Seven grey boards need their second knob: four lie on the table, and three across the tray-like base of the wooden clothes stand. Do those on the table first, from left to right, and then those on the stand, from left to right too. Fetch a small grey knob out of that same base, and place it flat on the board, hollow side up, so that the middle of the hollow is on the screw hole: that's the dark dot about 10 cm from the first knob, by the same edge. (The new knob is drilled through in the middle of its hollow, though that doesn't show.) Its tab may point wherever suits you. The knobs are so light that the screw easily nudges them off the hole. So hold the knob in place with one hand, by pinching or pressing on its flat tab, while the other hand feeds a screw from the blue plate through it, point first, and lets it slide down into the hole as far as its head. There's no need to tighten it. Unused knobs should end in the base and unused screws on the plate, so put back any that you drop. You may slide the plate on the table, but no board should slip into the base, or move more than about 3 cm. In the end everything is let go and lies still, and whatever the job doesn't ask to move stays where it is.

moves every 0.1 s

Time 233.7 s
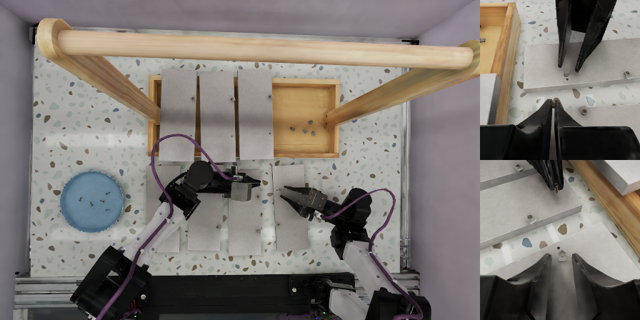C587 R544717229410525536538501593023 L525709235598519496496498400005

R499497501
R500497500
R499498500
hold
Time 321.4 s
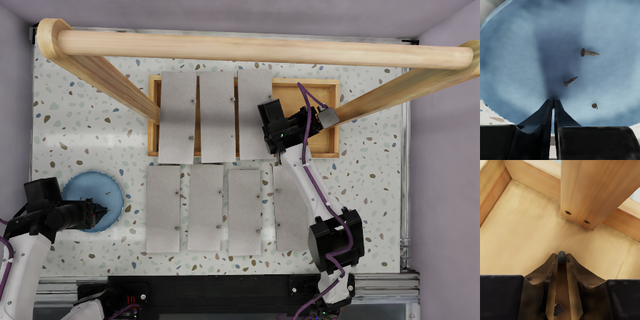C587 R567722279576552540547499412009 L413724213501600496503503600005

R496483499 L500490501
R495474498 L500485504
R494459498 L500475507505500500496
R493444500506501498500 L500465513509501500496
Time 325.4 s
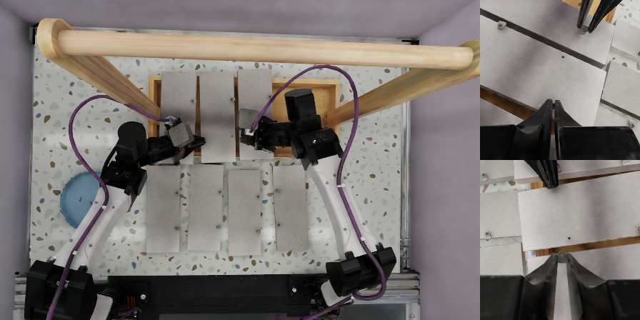C587 R512697265417555501508510599009 L488703265589532532539481410005

R494514511509497504500 L529468510526515491496
R494514512507499503500 L523469507522512492496
R495512512507500503500 L520471503518510493496
R496509511506500503500 L518472502516509493496
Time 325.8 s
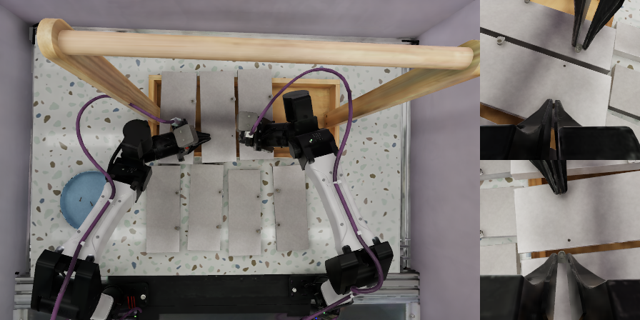C587 R512701266416554500506508600009 L491703267591528530535488407005

R496505511506500502500 L517472501515509493496
R496502510505500502500 L516472501514508494496
R496501510505500502500 L515472500513508494496
R496500510505500502500 L515472499513508494496
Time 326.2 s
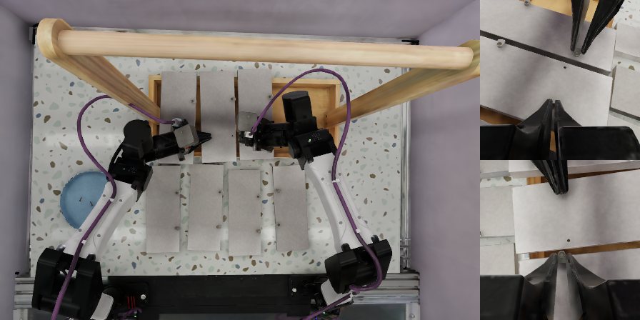C587 R512702266416554500506508600009 L491703267591527530534489407005

R497499510505500502500 L515472499513508494496
R497499510506500502500 L514473500513508494496
R497499509505500502500 L510474502512506495496
R497498507504500501500 L505477504510504496496
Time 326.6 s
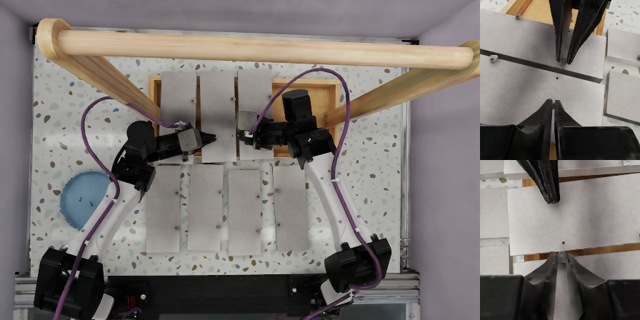C587 R511702268415552502505505600009 L495700266594522526528494404005

R499500504 L501484505507502497496
L500489503505500498496
L499494502
L498497502
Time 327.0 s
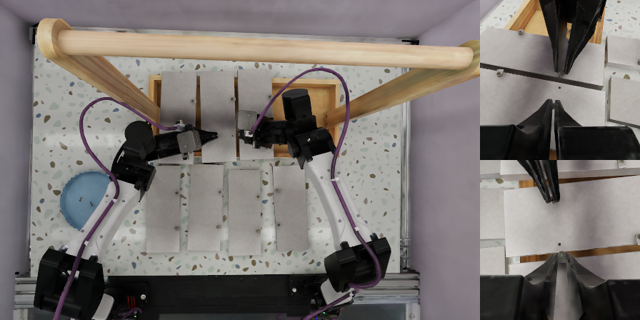C587 R511702269415552503505503600009 L495696267595518526526499404005

L498499501
L497500500
L498501500
L498501500
L498501499
L498501500
L498501500
L498501499
L499501499
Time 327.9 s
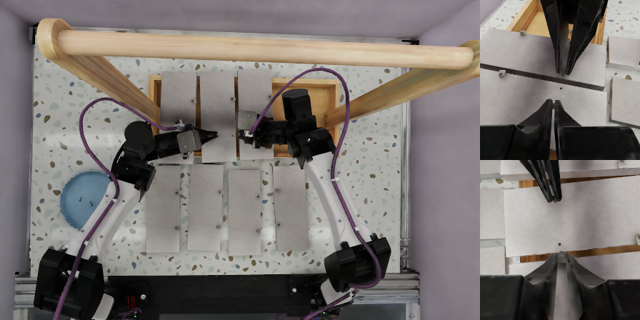C587 R511702268415552503505503600009 L495696267595518526527499404005

L499501498
hold
hold
hold
